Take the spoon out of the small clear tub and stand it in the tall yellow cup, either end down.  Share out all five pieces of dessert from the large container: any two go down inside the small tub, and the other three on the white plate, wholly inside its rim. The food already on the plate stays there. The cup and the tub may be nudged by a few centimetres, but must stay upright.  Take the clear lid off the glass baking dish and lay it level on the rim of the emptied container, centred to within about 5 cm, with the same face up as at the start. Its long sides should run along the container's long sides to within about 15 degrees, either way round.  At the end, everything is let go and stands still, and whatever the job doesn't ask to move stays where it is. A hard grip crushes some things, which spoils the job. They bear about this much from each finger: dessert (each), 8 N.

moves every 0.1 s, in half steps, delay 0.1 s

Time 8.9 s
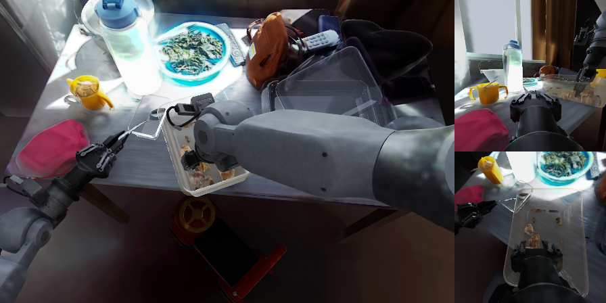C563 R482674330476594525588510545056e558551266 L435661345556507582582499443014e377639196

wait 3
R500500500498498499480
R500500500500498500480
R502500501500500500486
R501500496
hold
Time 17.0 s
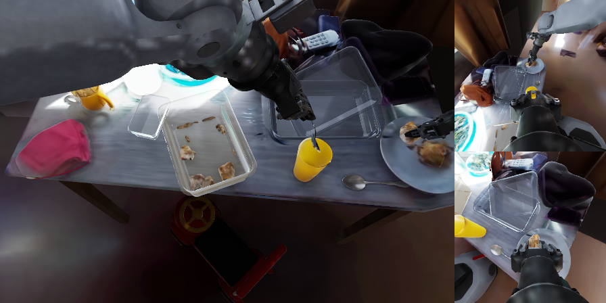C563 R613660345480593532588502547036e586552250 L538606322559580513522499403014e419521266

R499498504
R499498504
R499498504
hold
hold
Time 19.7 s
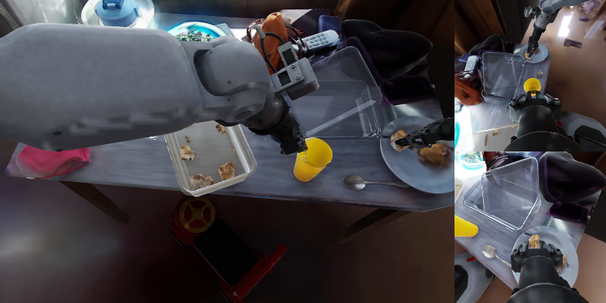C563 R613671345480592533588502547036e586562251 L542638323552585512522500403014e430536275

hold
hold
hold
R500500500502502501510 L497502501499500502540
R500500500502502501510 L499500502500500500540
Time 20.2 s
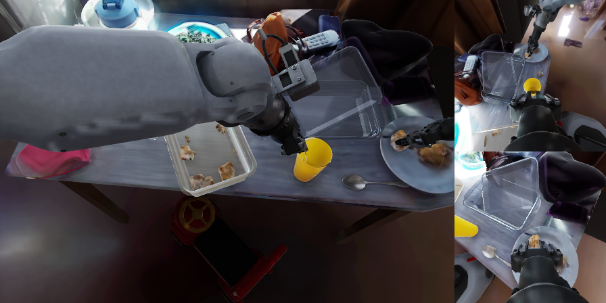C563 R613671346481592533589502546038e586562251 L542639323551585512522500403019e431537275

R498500499500500500508 L500500500500500500536
R497500503 L500500500500500500517
hold
hold
hold
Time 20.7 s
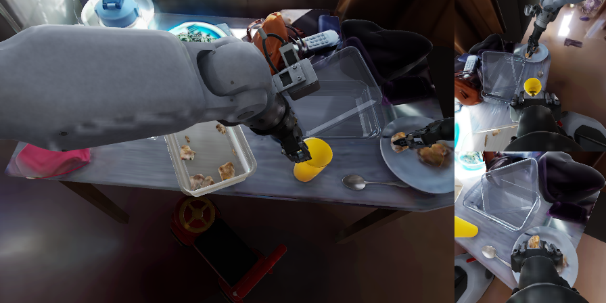C563 R613671346481592534589502546045e587560251 L543638323551585512522500403055e430536274

R505470491501498498500 L483472495
R509438484501496496500 L465444491
R500418487505490491500 L456440494498490499500
R484424491504484487500 L457456491496484499500
R473438492504484489500 L462474486494486500500
R461448490502484486500e501432469 L468486490494482498500
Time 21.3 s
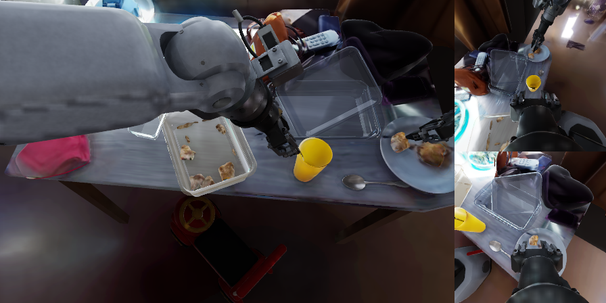C563 R613656343485593534584494553045e588545246 L533629322550585514530498405055e422530272

R447456483502482486500e500432466 L470496495494476498500e483476486
R433456487503482490500 L469504490494478500500e490472484
R436458484502482488500 L470506495496478501500
R436460482502482486500 L472512495494476500500
R437462480502484486500 L473514493492478499500
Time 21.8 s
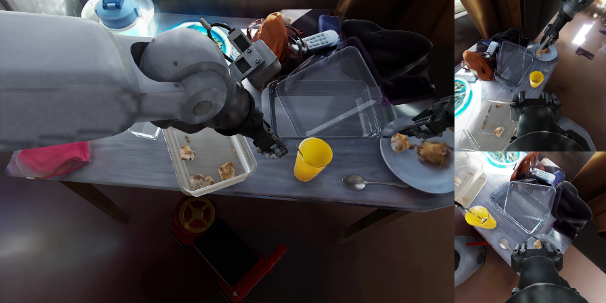C563 R601645340492593535574482565045e586528240 L526629321548586519549492413055e417525269

R440462479500484485500 L475512494492478499500
R437460480500482485500e486454472 L471510497494476500500e492486491
R440460483502482488500e490460472 L474510496494476498500e494486492
R436462484504484489500 L472512495494478500500
R438460483502484486500 L470514495494476500500
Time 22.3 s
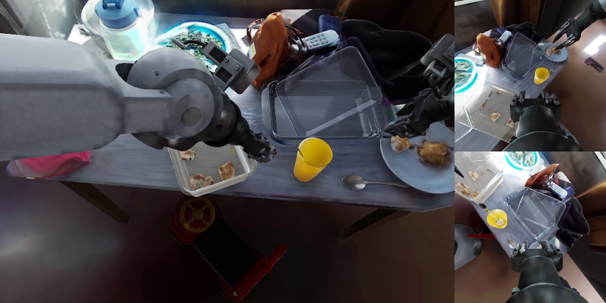C563 R586635336499593536561472574045e581516234 L519632320544587523566487426055e414524268

R436460482502482486500 L473510498494476500500
R463476490502490492500 L468514494492472499500
R485492495 L463516497492468499500e464526508
L458520493490466499500e455540511
L466520487489464496500
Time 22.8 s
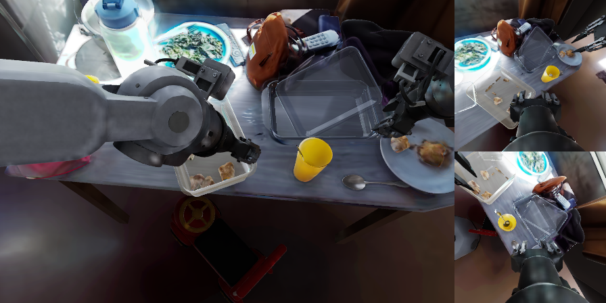C563 R577629334503593538552467579045e576509230 L510636321537589528583483447055e409526268

L470520488488466498500
L469520492490466499500e467550513
L470522497489464501500e443604526
L478526489485466500500
L490524491484466497500
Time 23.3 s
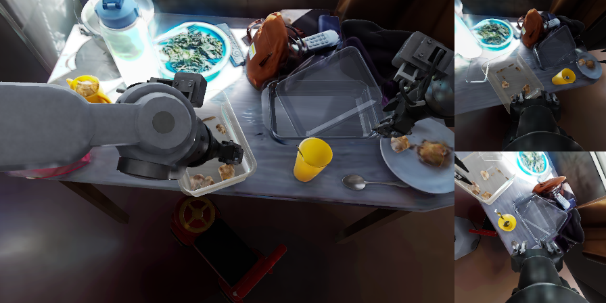C563 R577629334503593538552466578045e576509230 L500642320526592531596480478055e400540271

L489522501485464500500e482620517
L494526500485468500500
L500522500488474498500
L499516502489478501500e511562506
L501516503491482501500e515558507
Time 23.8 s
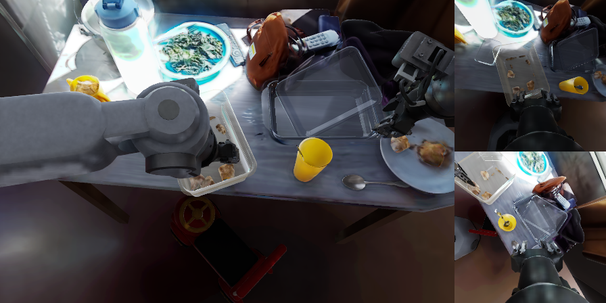C563 R577629334503593538552466578045e576509230 L496648319517595526598481507055e398563275

L505514504492484499500
L503514503493486502500
L501512504493486502500e520538504
L501512503493488502500e516546501
L504510501496492501500
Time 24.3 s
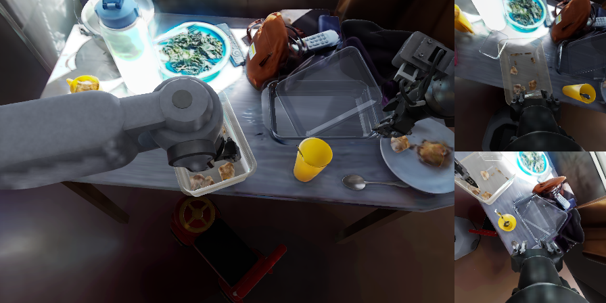C563 R577629334503593538552466578045e576509230 L496652320512597522596484521055e402573276

L506500502
hold
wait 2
L503528509500506500500
L507554517501512503500
L502564513501512504500
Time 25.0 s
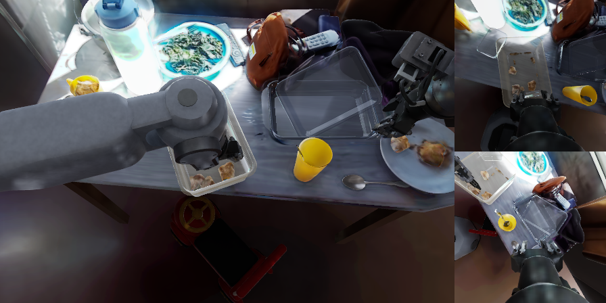C563 R577629334503593538552466578045e576509230 L497655321512597521597484520055e403577276

L505554510499510502500e514548496
L503544509499508502500e510548495
L505540504499506502500
L506528506
L503518505
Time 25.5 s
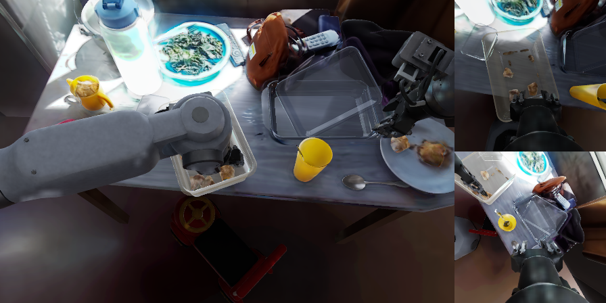C563 R577629334503593538552467578045e576509230 L498667324511597521598486512055e406585276

L501516503
L501516503
L502518501500502500500e504522495
L499518502e504522495
L502518501
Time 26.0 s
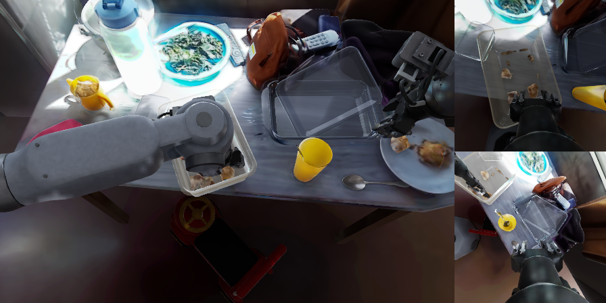C563 R577629334503593538552467578045e576509230 L499670325511597522598486511055e408588276

L503514503
L502510501
L500506500
hold
hold
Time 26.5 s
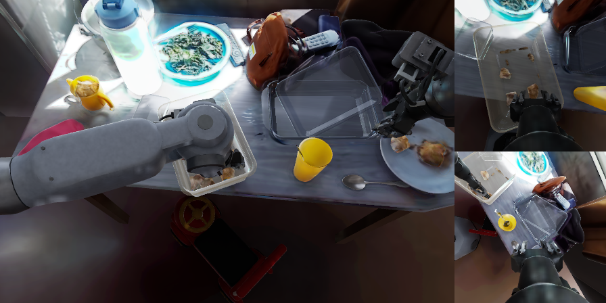C563 R577629334503593538552467578045e576509230 L499673326512597521598486511055e408589275

hold
hold
L501500498500502500478
L501500498500502500478
L500500500500500500484
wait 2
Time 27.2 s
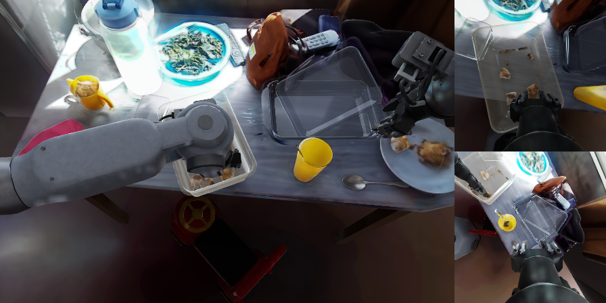C563 R577629334503593538552467578045e576509230 L499673326512597521598486511034e408589275

hold
L500500500500500500505
L500500500500500500505
hold
hold
hold
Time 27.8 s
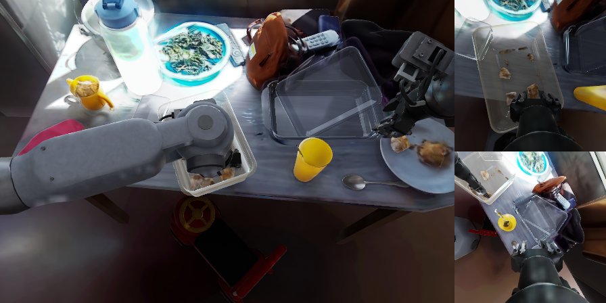C563 R577629334503593538552467578045e576509230 L499673326512597521598486511039e408589275

hold
L500500500500500500492
L500500500500500500492
L500500500500500500494
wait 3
R473508512495492503500 L497480497
R446514525492486504500 L494458494501498498500
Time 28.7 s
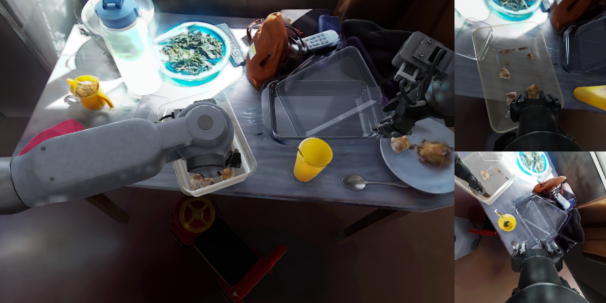C563 R576629334502593537552468579045e576510231 L499673325511597521598486511033e408589275

R434516538495484503500 L495442496503496497500
R458510527497490501500 L496462499
R457510522497490503500e497520524 L497456495508494494500
R442512524494486505500e493526529 L492442493513486492500
R428514528494484506500 L492426491516484488500
